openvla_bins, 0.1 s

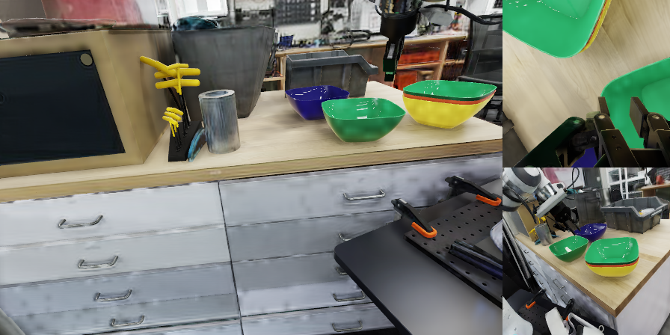R 377 -255 694, 27 62 74, -47 75 -46, 28. Camera 300, -8 -88 -47

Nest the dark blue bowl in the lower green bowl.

107 128 138 126 110 119 81
